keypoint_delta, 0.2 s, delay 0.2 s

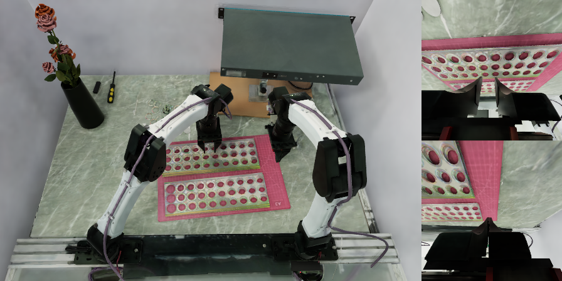R 243 861 459, 1 100 -1, 99 -1 11, 0. L 9 889 508, 4 100 4, 100 -4 7, 30. Camera 949, 1 85 52, 100 -1 0

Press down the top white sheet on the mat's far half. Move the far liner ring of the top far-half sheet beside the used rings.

R438515516501500499501500499 L441486516502502480487500506
